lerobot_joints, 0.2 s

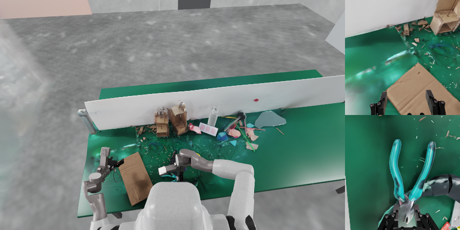R joints 66 30 -91 -94 4 55 63, 366 -61 60, -3 8 -100, 99 11 -2, 27. L joints 7 19 -20 -116 4 56 -42, 472 337 176, 78 -22 -59, -26 -97 2, 70. Camera -89 5 1236, 65 -4 -76, -8 -100 -1
{"right_j1.pos": 66.3, "right_j2.pos": 30.1, "right_j3.pos": -91.4, "right_j4.pos": -94.3, "right_j5.pos": 3.8, "right_j6.pos": 54.7, "right_j7.pos": 62.8, "right_grip.pos": 39, "left_j1.pos": 6.8, "left_j2.pos": 19.0, "left_j3.pos": -20.2, "left_j4.pos": -116.4, "left_j5.pos": 4.1, "left_j6.pos": 55.8, "left_j7.pos": -42.4, "left_grip.pos": 100}

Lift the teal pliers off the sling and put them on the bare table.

{"right_j1.pos": 69.7, "right_j2.pos": 37.1, "right_j3.pos": -90.6, "right_j4.pos": -100.0, "right_j5.pos": 4.7, "right_j6.pos": 53.1, "right_j7.pos": 65.4, "right_grip.pos": 0, "left_j1.pos": 6.8, "left_j2.pos": 19.0, "left_j3.pos": -20.2, "left_j4.pos": -116.4, "left_j5.pos": 4.1, "left_j6.pos": 55.8, "left_j7.pos": -42.4, "left_grip.pos": 100}
